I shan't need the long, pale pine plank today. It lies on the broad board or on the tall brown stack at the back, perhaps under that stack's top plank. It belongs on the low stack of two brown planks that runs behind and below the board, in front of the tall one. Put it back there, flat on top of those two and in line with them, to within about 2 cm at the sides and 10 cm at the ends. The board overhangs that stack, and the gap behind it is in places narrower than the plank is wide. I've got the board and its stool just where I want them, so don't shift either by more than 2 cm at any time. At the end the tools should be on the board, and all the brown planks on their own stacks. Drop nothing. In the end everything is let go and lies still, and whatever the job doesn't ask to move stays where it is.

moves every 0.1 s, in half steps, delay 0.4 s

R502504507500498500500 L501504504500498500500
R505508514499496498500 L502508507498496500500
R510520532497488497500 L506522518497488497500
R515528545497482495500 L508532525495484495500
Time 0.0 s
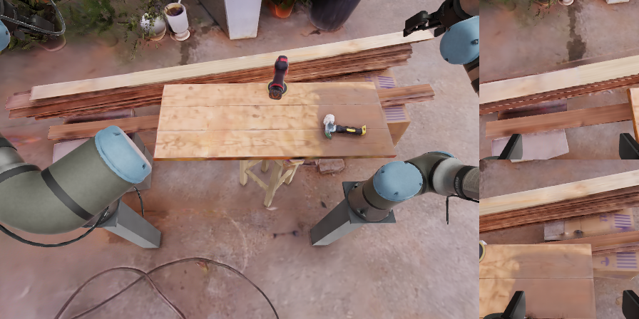C563 R631635424497587549600503501087 L355636426500586550600500499087

R524540568495476495500 L513548538496474493500
R527548581494472492500 L513556545494470492500
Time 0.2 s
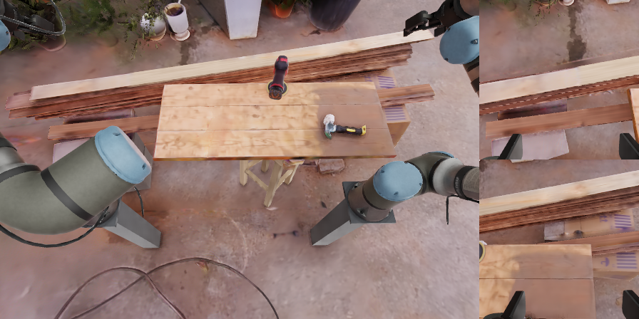C563 R632636425497587549600502502087 L356636427500587550600500501087

R534564602492464490500 L518570556492462490500
R537570613493458488500 L519578561490460489500
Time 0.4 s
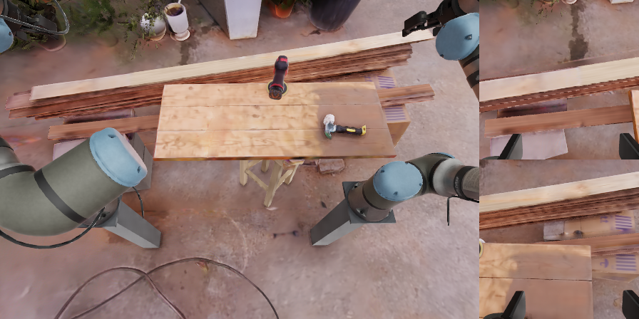C563 R633638428496588547600501507087 L356639429498587549600499506087

R543578623491454487500 L522586566489456487500
R542578624491454487500 L522588568489454487500
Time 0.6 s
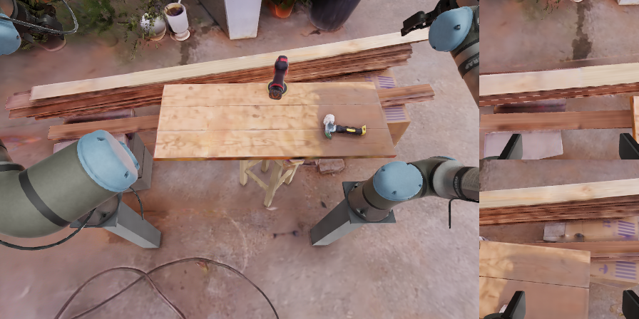C563 R635643436494589545599499516087 L358644433496588547599496515087

R543580623491454487500 L522590568489454487500
R543580623491454487500 L522590566488454489500
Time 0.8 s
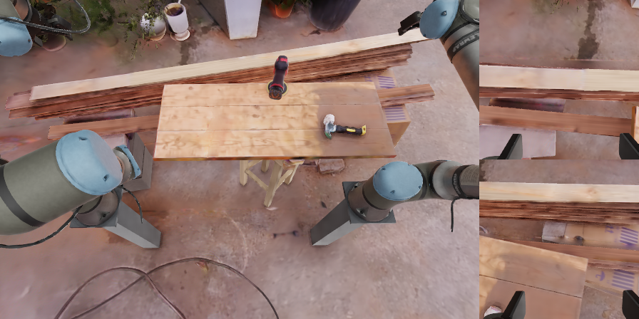C563 R639649446491590542596496529087 L359651438493590544596494528087

R543582623491454487500 L521590563489454487500
R543584623490454489500 L522586566491454487500
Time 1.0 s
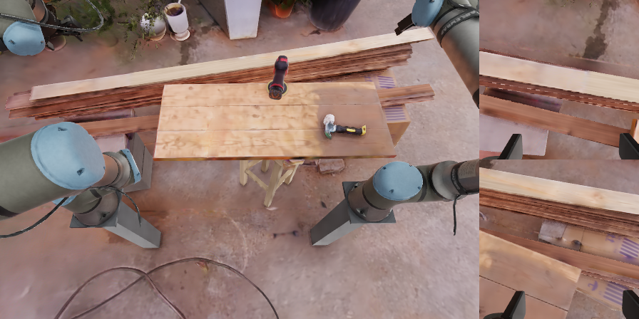C563 R643656457489592538590493543087 L361659444491591539590491542087

R541588620490454489500 L521588563491454487500
R542588618489454487500 L521590563490454489500
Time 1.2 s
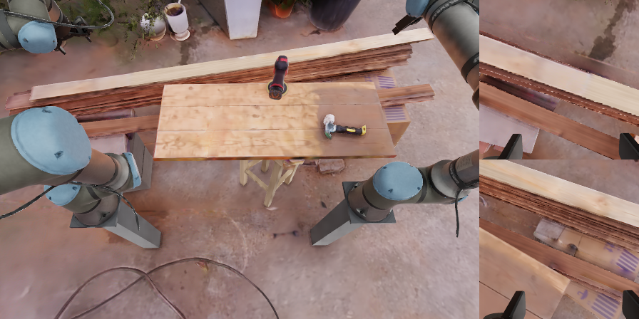C563 R646664468488593533582491556087 L363667450489593534583489555087

R540590618491454487500 L519592561490454489500
R542592616491454487500 L519592561490454489500
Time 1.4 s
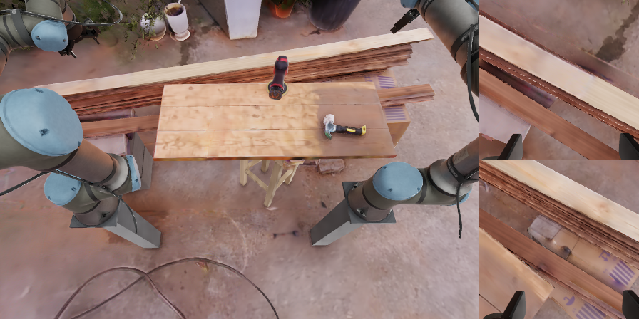C563 R650671480487595529573489568087 L365676456488595530573488568087

R543596614491456487500 L520594559489454487500
R541598612489454487500 L518596556489454487500
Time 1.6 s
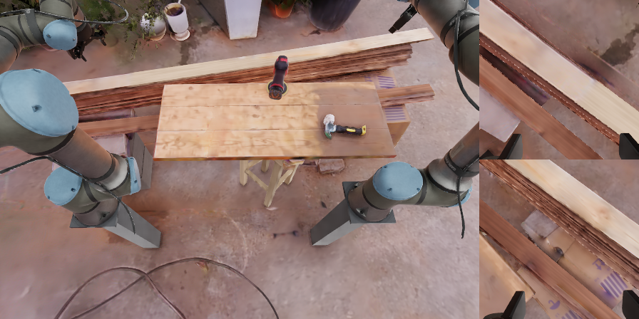C563 R654679491486596524561489578087 L367684462488596525561488578087

R540602609489454487500 L519598553491454487500
R538606607491454487500 L518598550491454487500
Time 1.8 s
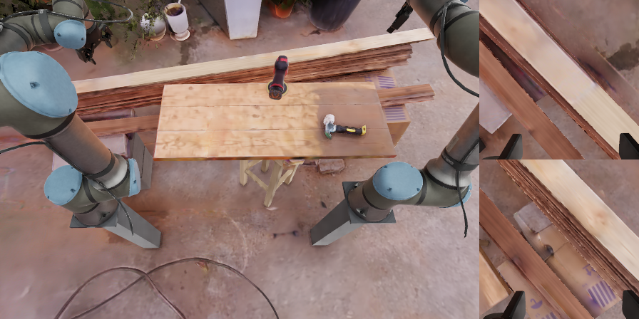C563 R658687502487597519548489587087 L369693467488597520549488587087

R536610600491456487500 L517600546491456487500
R536614594491456487500 L514600541489456487500
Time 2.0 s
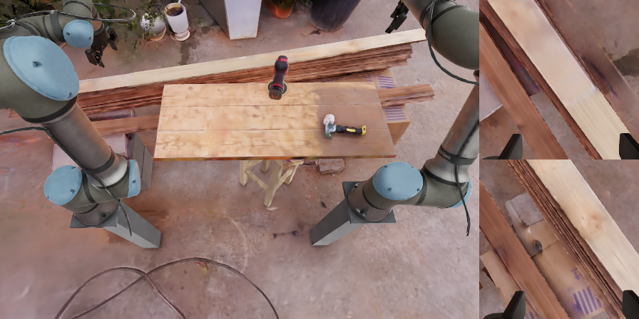C563 R662696512489598514535490593087 L371701473490598515535490593087

R530608576490460489500 L512592532490460489500
R523604562492464490500 L510582525492464490500
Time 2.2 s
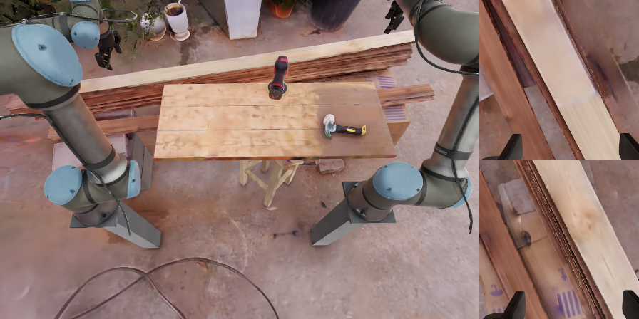C563 R665705522491599510520492598087 L372711477491599510520492598087

R513586538494472492500 L504566516494472492500
R508576527495476495500 L502556509495478495500
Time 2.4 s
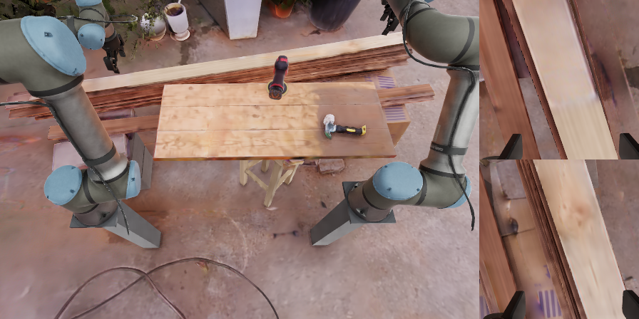C563 R668715531494600506506494600087 L373720481494600506506494600087

R503550511497486497500 L501536504497486497500
R500536506497490497500 L501526502499490498500
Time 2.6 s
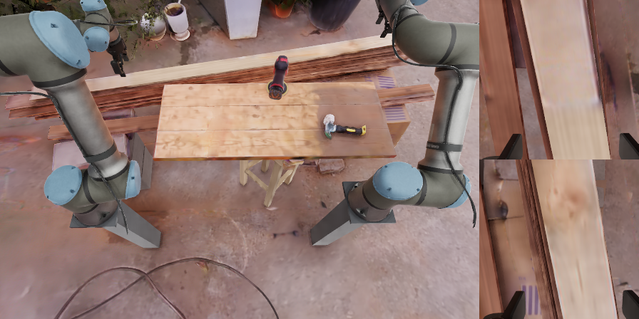C563 R671724537497600503494497600087 L375728483497600503493497600087

R500516500 L500512500
R500510500 L498506501
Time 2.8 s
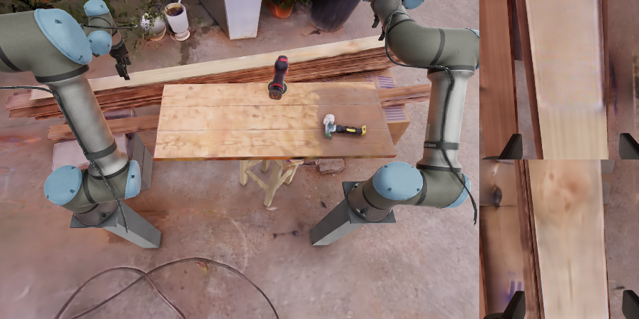C563 R672731540499600501486499599087 L375733484499600501486499599087

hold
hold
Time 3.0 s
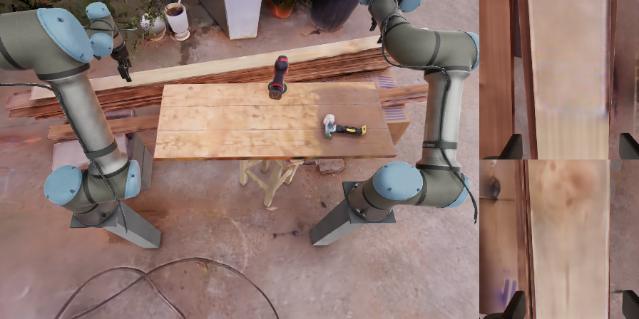C563 R672735541500600500483499599087 L375735484500600500483500598087

R500504500
R500504500
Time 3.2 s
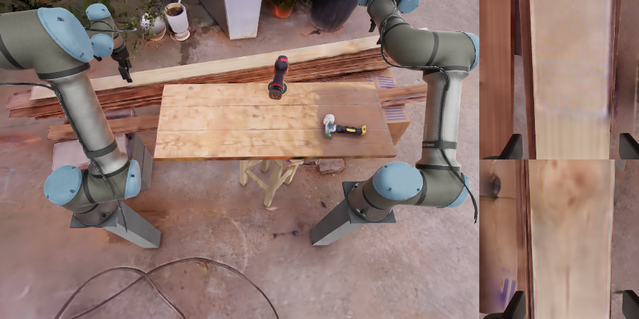C563 R672736541500600500482500598087 L375736484500600500482500598087

hold
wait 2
R500506500 L500506502
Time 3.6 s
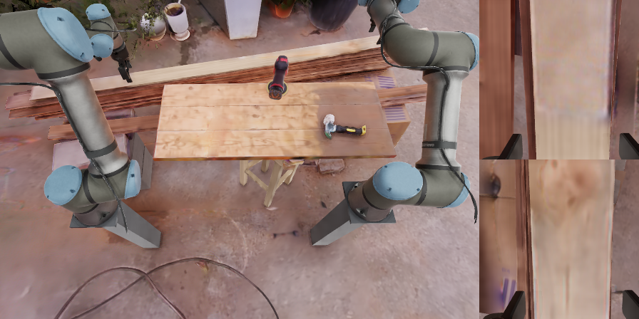C563 R672736541500600500482500598087 L375736484500600500482500598087

R500512500 L500512502
R500518500 L501518504
R500524498 L501522504
R500524498 L500524502
R500522500 L500522500
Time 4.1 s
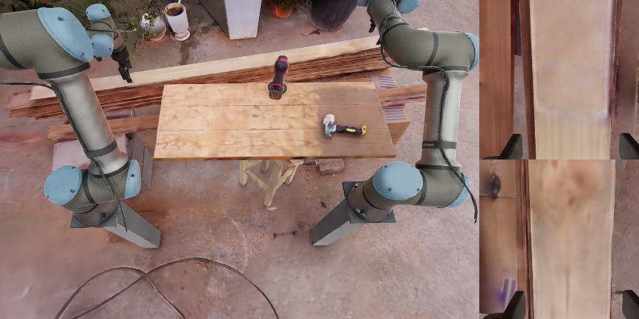C563 R672736541500600500482500598087 L375737485500600500482500598087

R500518500 L500518498
R500516500 L500516498
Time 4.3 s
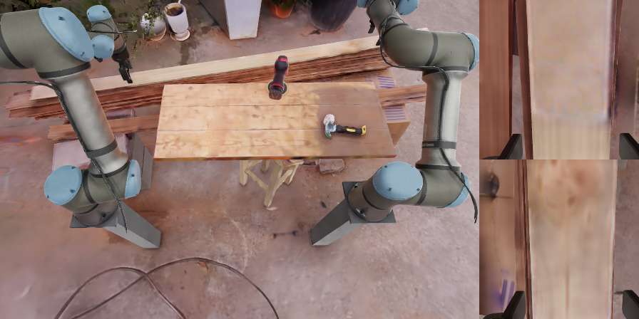C563 R672738541500600500482500598087 L375739485500600500482500598087

R500514500 L500514498
R500514498 L500514498
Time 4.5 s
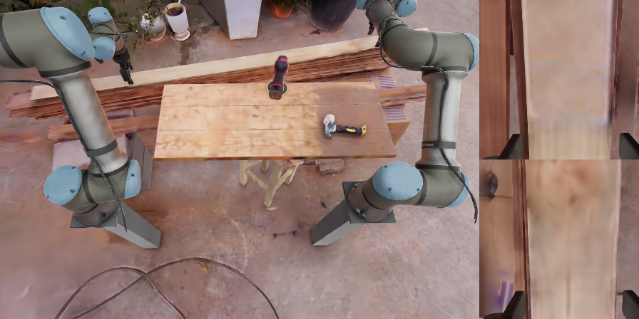C563 R672740541500600500482500598087 L375741485500600500482500598087

R500512498 L500512498
R500510498 L500510498
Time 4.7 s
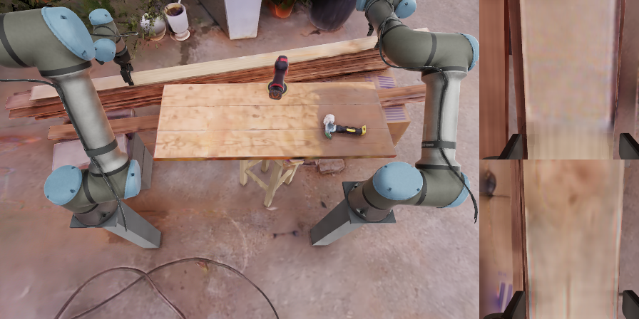C563 R672742541500600500482500598087 L375742485500600500482500598087

R500504500 L500506498
L500504498
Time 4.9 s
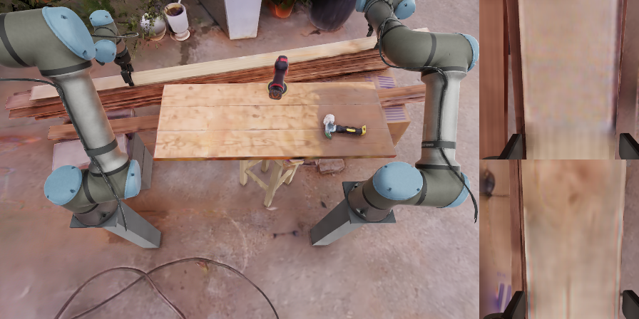C563 R672743541500600500482500598087 L375743485500600500482500598087

R500502500500500500460 L500502498500500500460
R500502500500500500460 L500502498500500500460
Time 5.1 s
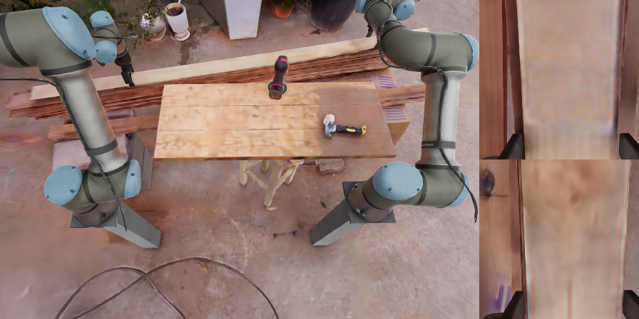C563 R672744541500600500482500598087 L375744485500600500482500598087

R500502500500500500460 L500500498500500500460
R500500500500500500460 L501496494500500500460
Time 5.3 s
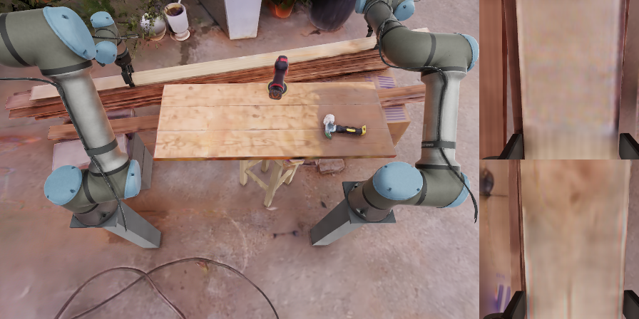C563 R672744541500600500482500598087 L375744485500600500482500598087

R500500500500500500460 L500496498500500500460
R500500500500500500460 L500496498500500500460
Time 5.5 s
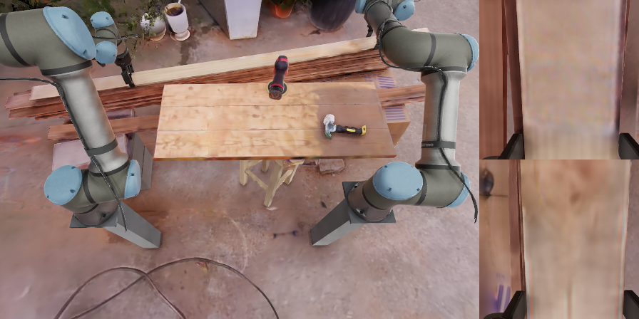C563 R672744541500600500482500598081 L375744485500600500481500598081

hold
hold
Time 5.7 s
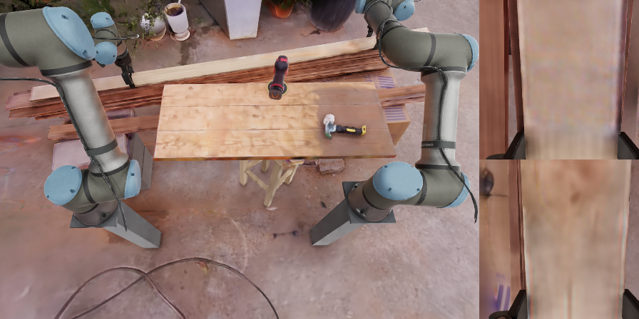C563 R672744541500600500481500598081 L375744485500600500481500598082

hold
hold
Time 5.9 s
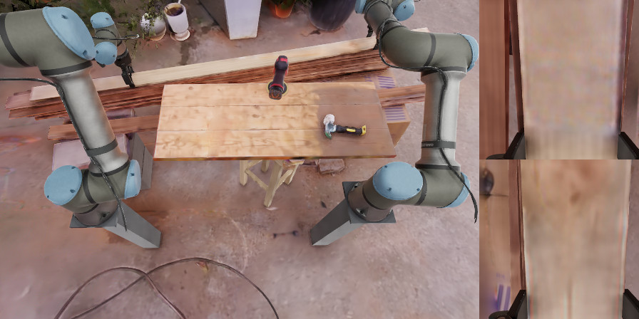C563 R672744541500600500481500598081 L375744484500600500481500598082

R500496500 L502494500
R500492500 L502490500
R500482500 L502480500
R500472500 L500474502
R500468502 L499472504
R500466502 L501474504
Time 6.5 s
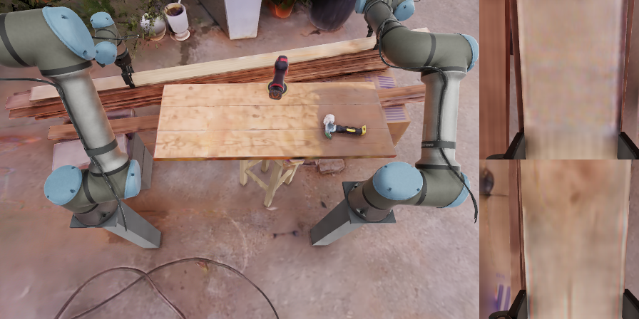C563 R672744541500600500481500598081 L375744484500600499481501598082

R500476502 L501482504
R500482502 L501490502
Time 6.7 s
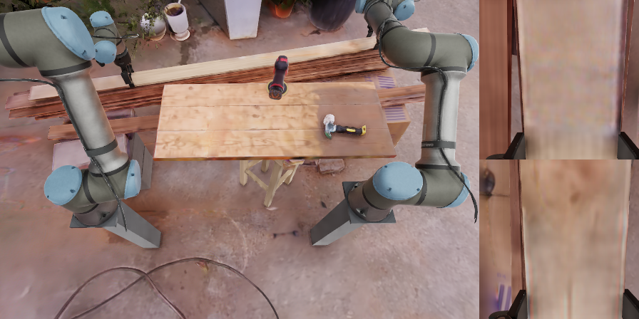C563 R672743540500600499482501598081 L375742484500600499481501598082

R500488502 L500498502
R500488502 L500498502
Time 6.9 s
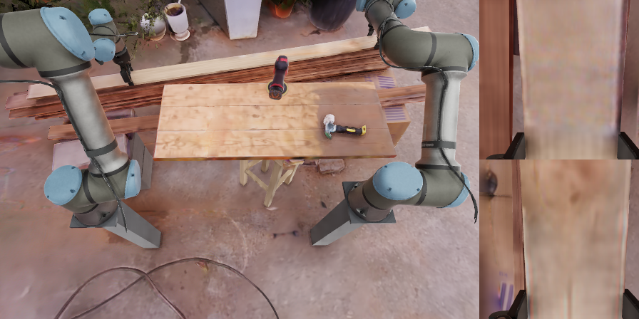C563 R672741540500600499482501598081 L375740484500600499481501598082

R500488502
R500490502
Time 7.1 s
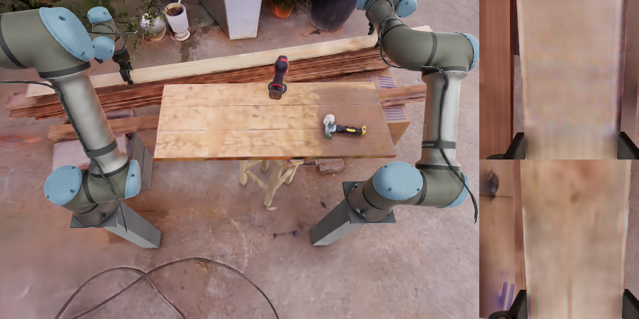C563 R672740540500600499482501598081 L375739484500600499482501598082

R500492502
R500494502
R500496500
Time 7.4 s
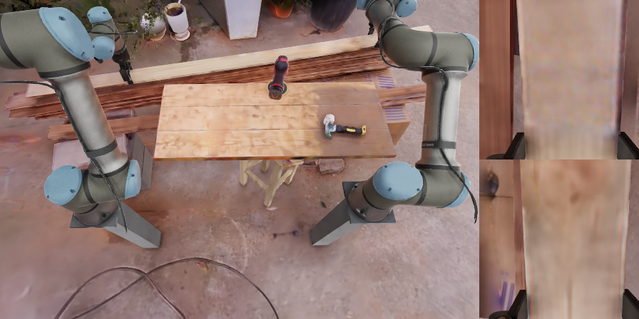C563 R672740540500600499482501598081 L375739484500600500482501598082

hold
hold
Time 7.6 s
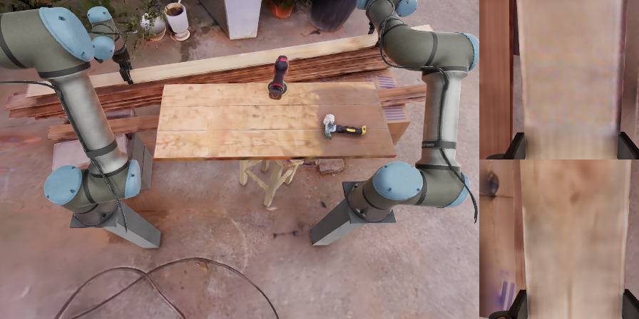C563 R672739541500600500482501598081 L375739484500600500482500598082

hold
hold
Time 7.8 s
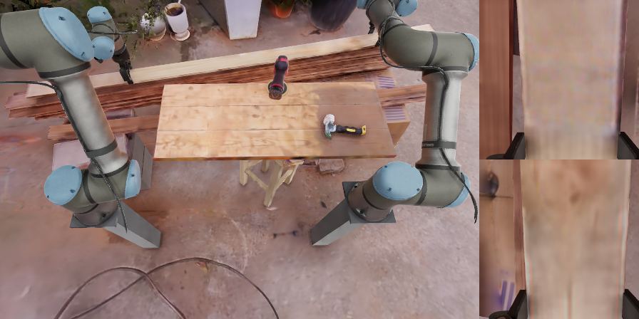C563 R672739541500600500482500598081 L375739484500600500482500598082

R500498498506500501490 L500496498506500501490
R501496494514500503490 L501492494514500503490
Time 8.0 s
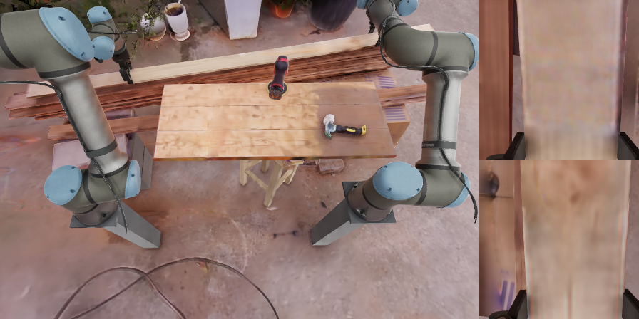C563 R672738541500600500482500598081 L375739484500600500482500598082

R503488486529500507490 L505482487530500506490
R505484481541500509490 L506476483539500508490
R508486475549500511490 L510478478549500511490
R513490474551500509490 L512484476551500511490
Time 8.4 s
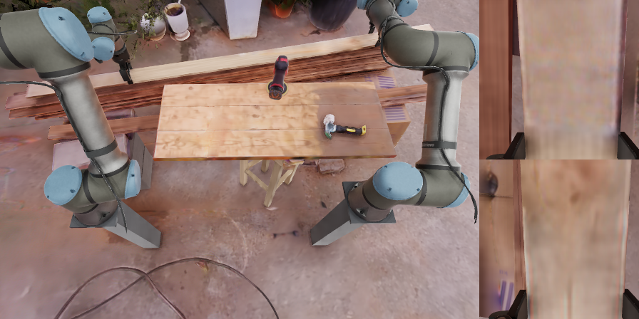C563 R672738540499600503481497598081 L375738484499600503481496598082

R513500472547500510490 L516498471549500511490
R514508471543502509490 L516504471546500508490
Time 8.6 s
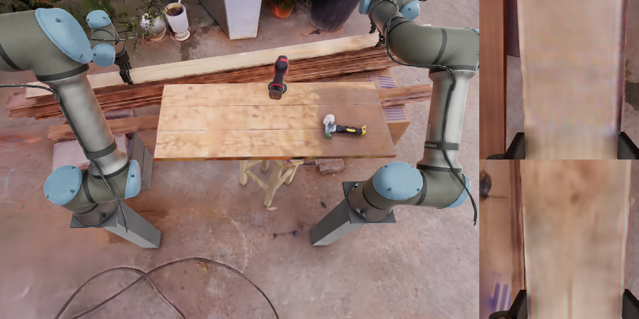C563 R673737539497599516482484597081 L375736482497599516482484597082

R514518471533500507490 L514516471535500507490
R512520470528500505490 L511522472526500505490
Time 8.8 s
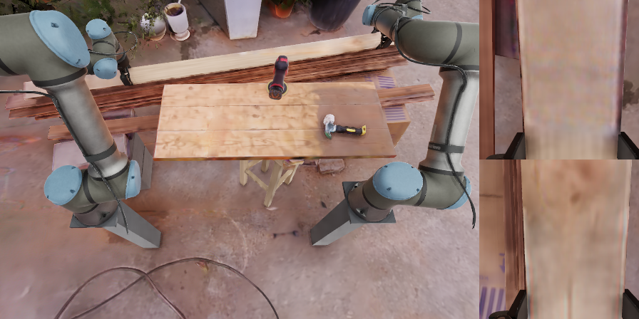C563 R673736537493595532482468593081 L376735480493595532482468593082

R511520472520500503490 L511526472518500503490
R509522471515500504490 L510526470516500502490
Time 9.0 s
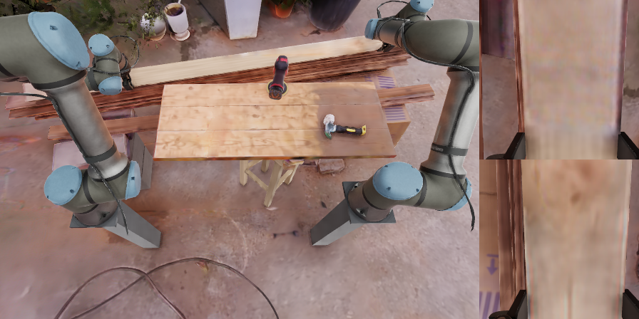C563 R675737534491589545484454587081 L378734477490588546484453587082

R510528468512500503490 L511532464510500502490
R512536462508500502490 L512534460508500502490
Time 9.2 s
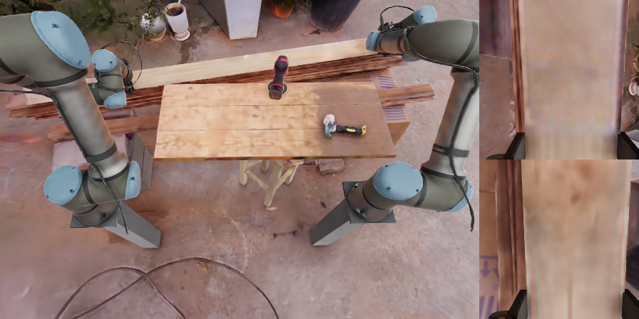C563 R676739531489584553485446583081 L379736475489584554485445582081

R511538457 L510536459
R511536457 L510536459
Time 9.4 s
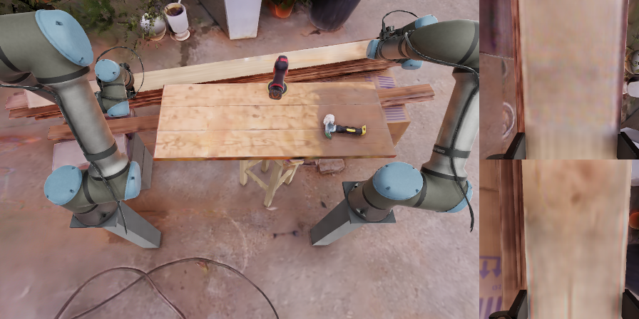C563 R677739529489580558485441579081 L379738472488580558485440579081

R509536457494502499490 L509534463494502499490
R508534461492502498490 L507532465492502498490
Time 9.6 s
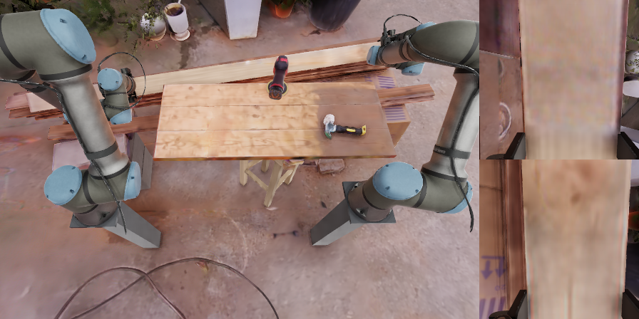C563 R678742525488579561485438577081 L380741469488579561485438577081

R507532458488502499490 L507532467488502497490
R505528458486500498490 L504532468486502497490
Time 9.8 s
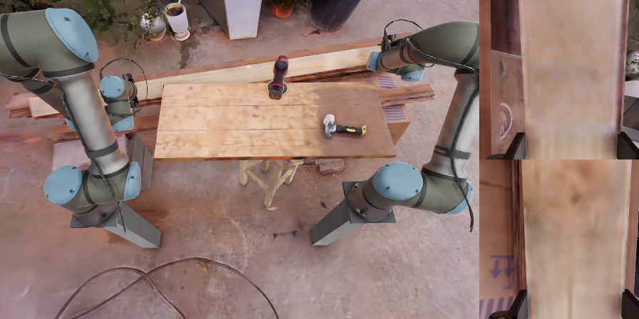C563 R679745522488578561485437577081 L381744465488578561485438577081

R507532448480502497490 L505536466478502496490
R509534442474502495490 L505538466474502495490
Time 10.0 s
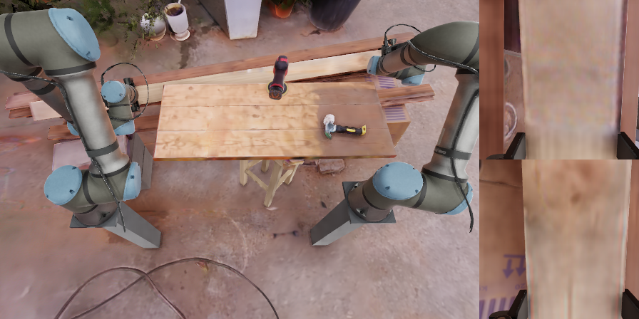C563 R679748518489580559485440578081 L382747462489580559485440578081

R510536438469504494490 L505540466469502494490
R508536436464504495490 L504540470467504493490
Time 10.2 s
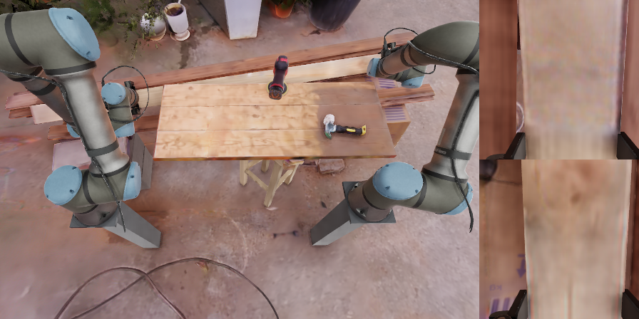C563 R680751514489582556485443581081 L383750459489582556485443581081

R509540434462504494490 L502536476462504494490
R508538436460504494490 L501536480460504494490
